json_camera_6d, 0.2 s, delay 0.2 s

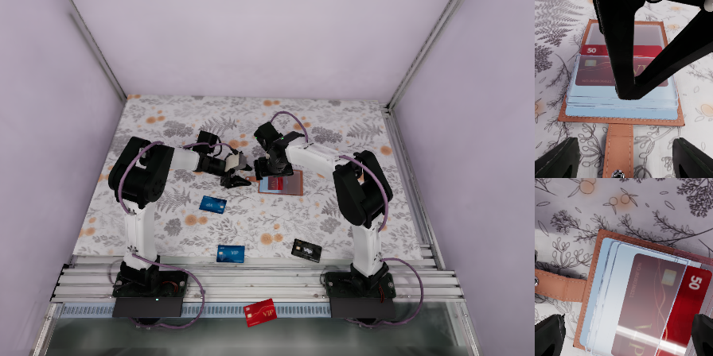R 11 -17 926, -16 27 95, 97 -13 20, 77. L -68 -8 936, 88 26 41, -1 86 -51, 58. Camera 850, 4 -49 -87
{"right": {"position": [0.011, -0.017, 0.926], "rotation": [-0.173, -0.954, 0.245, 0.972, -0.125, 0.200], "gripper": 0.077}, "left": {"position": [-0.068, -0.008, 0.936], "rotation": [0.482, -0.444, -0.756, -0.014, 0.858, -0.513], "gripper": 0.058}}

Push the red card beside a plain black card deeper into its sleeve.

{"right": {"position": [0.018, -0.017, 0.925], "rotation": [0.014, -0.963, 0.270, 0.999, 0.022, 0.029], "gripper": 0.077}, "left": {"position": [-0.066, -0.010, 0.937], "rotation": [0.485, -0.436, -0.758, -0.015, 0.863, -0.506], "gripper": 0.058}}
